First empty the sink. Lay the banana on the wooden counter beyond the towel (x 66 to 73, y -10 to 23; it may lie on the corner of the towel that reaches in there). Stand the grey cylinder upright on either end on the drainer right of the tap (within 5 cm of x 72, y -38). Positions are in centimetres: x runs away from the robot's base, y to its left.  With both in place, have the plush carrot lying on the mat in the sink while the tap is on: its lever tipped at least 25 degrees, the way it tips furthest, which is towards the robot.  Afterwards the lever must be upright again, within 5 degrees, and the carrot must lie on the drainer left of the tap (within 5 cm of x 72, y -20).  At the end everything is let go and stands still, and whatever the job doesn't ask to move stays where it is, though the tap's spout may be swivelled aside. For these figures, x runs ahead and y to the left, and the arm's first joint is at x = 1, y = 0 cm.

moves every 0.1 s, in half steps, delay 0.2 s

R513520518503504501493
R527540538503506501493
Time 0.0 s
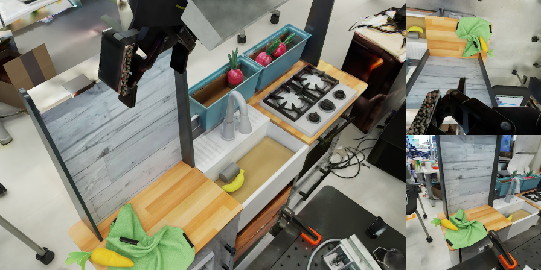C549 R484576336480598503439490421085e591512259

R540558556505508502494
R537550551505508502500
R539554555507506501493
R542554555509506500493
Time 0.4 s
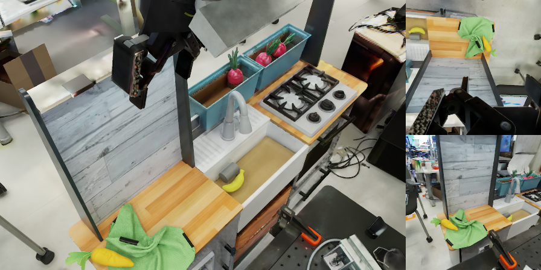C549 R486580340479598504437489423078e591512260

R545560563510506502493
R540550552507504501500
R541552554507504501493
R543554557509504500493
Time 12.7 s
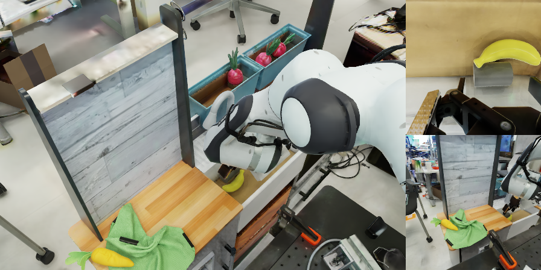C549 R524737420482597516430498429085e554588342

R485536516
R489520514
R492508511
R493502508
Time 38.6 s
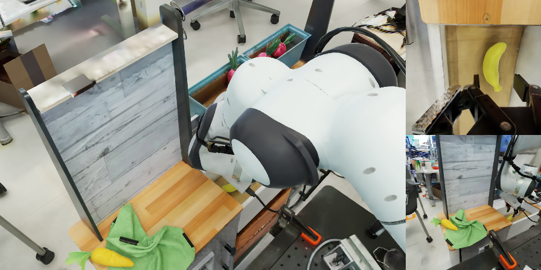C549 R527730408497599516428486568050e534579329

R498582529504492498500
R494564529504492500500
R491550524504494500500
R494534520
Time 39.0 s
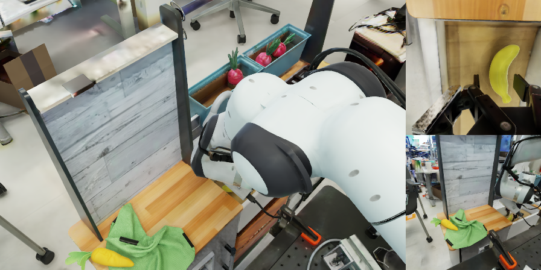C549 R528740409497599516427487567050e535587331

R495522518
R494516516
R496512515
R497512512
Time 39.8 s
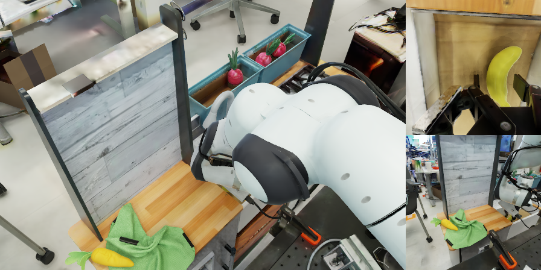C549 R527745411496599516426486565049e535593332

R499498503502500499462
R501498497500500500470
R501498497500500500473
R501498497500500500473
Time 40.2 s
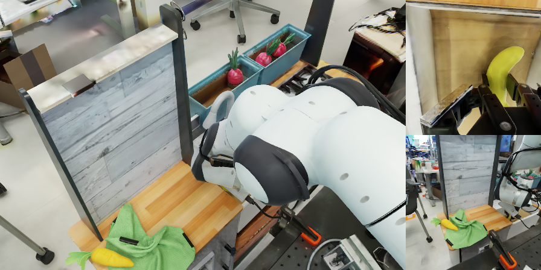C549 R527745412496598517425486565028e536594332

R503498496500500500473
R503498496
R503498496
R503498496
R503498496
R506452493
R507408492
R507364488
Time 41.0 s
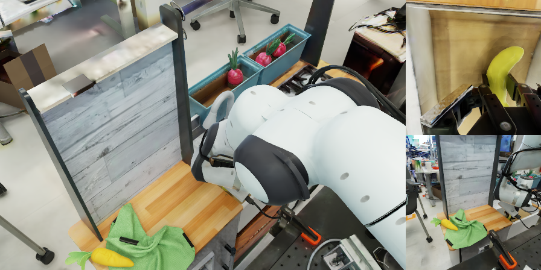C549 R527745412496598518425485565028e536593332

R505332482
R505360478
R491364458497500504490
R478372440499500507490
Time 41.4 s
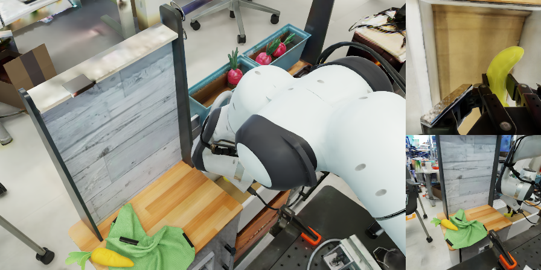C549 R528732414496598520426484565028e536583332

R454400431502502508490
R433422428505502511490
R419442428507504510490
R443464445505502506490
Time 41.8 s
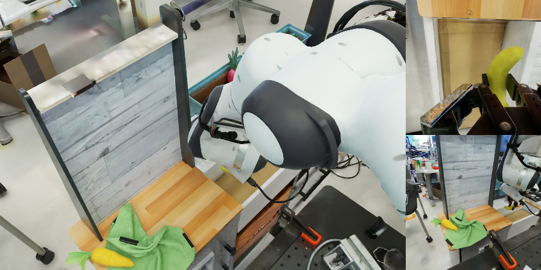C549 R524717410493597521427480566028e536568328

R446474451504502505490
R442478457505504506490
R430476456506506508490
R445478464505504506490
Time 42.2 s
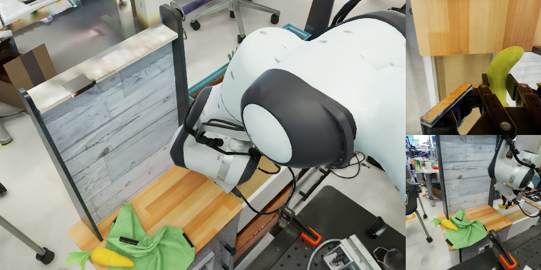C549 R513713402490596525429476566028e535563324

R439478465505504506490
R435480466506506508490
R423480463507506510490
R441484473506506508490
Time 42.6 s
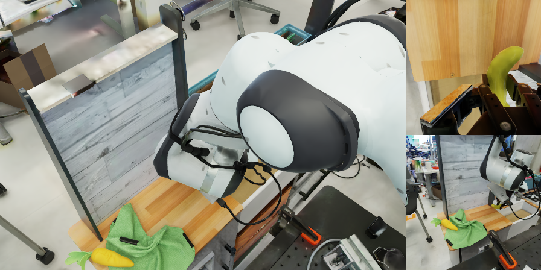C549 R503711396487595528430471565028e533562323

R436494491503504505490
R433506512500506504490
R423514523500506504490
R432516519501506502490
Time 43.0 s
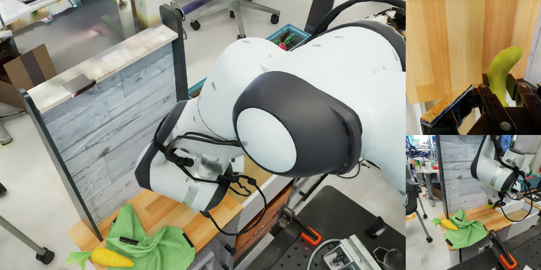C549 R493710392484594531431467565028e531563321

R439532520
R454544524
R461548530
R467544533
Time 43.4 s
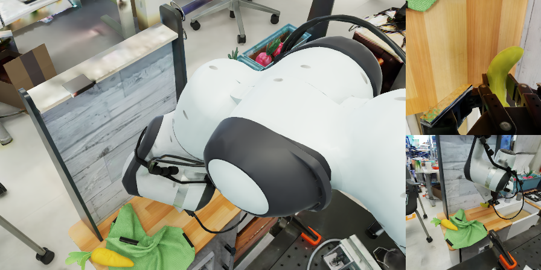C549 R485711393484593532432466565028e523566314

R470538530
R470530525
R470524521
R470522516
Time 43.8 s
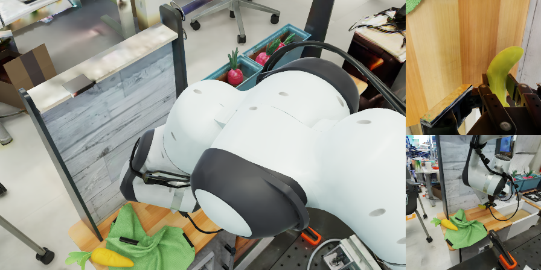C549 R482716396484593532433466566028e520573313

R473516513
R478516510
R482518509
R486518507
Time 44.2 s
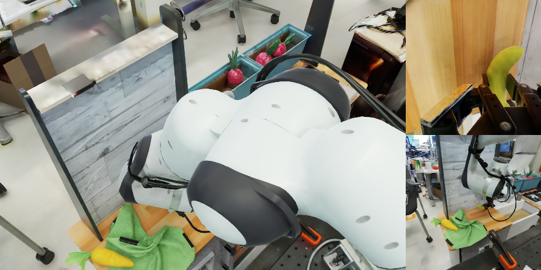C549 R480719398484593532433466566028e519577313

R487514506
R487510506
R486506507
R486502507
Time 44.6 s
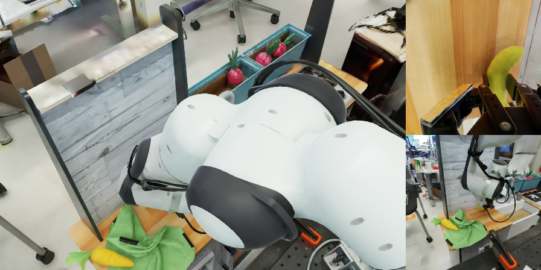C549 R480721398484593532433466566028e518579313

R486502507
R488502503
R492502502
R495504498
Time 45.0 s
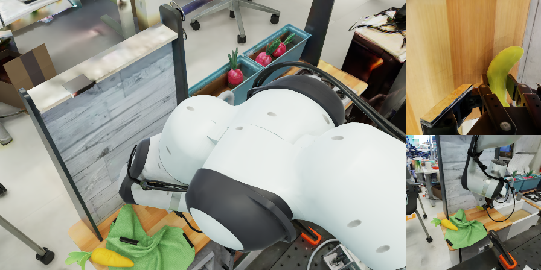C549 R479721398484593532433466566027e518579313

hold
hold
hold
hold
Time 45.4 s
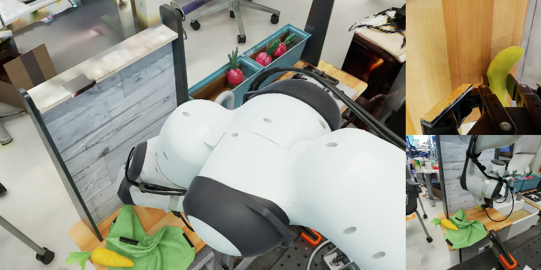C549 R478721399484593532433466566027e517580312

hold
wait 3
R500498500499500503515
R500498500499500503515
R500498500499500503515
